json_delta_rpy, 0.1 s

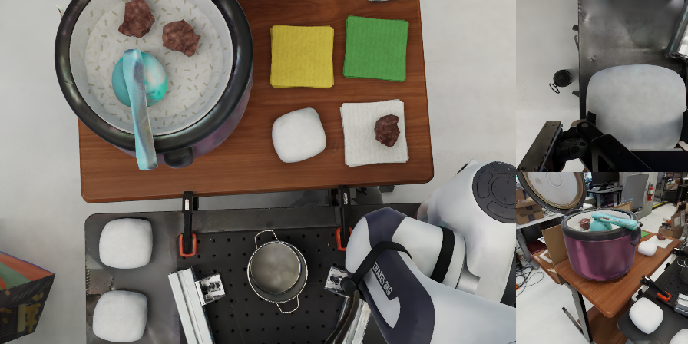R 280 -223 61, -21 0 -98, -5 100 1, 71. Camera 328 50 1003, 7 -2 -100, 0 -100 2

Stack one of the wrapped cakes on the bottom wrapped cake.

{}
